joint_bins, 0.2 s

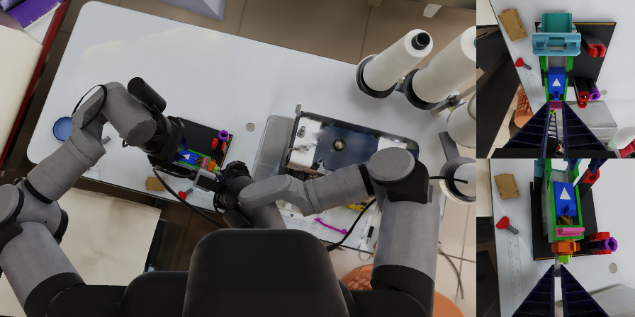R joints -69 -32 96 -115 -19 63 -42, 300 45 83, 40 40 -82, 90 -36 26, 11. L joints -46 49 -38 -99 74 88 -29, 346 137 149, -7 -23 -97, 95 -32 1, 19. Camera 145 -1 1159, 18 0 -98, 0 -100 0

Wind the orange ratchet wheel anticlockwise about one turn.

128 128 128 128 128 128 128 0 128 128 128 128 128 128 128 49
